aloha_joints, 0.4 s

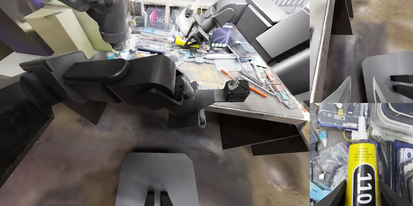R joints -71 23 51 -49 -48 64 51, 730 -123 48, 27 54 -80, 96 -17 21, 41. L joints 63 -18 -79 131 68 9 -66, 319 -91 71, -9 -67 -74, -99 15 -1, 29. Torso joints 80. Base. Camera 219 25 324, 51 0 -86, 2 -100 0
[1.101, -0.310, -1.376, 2.295, 1.188, 0.154, -1.159, 0.29, -1.236, 0.405, 0.897, -0.849, -0.829, 1.120, 0.898, 0.41, 0.080, 0.000, 0.000, 0.000]

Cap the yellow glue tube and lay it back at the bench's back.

[1.101, -0.310, -1.376, 2.295, 1.188, 0.154, -1.159, 0.30, -1.231, 0.395, 0.895, -0.816, -0.780, 1.133, 0.841, 0.00, 0.080, 0.000, 0.000, 0.000]
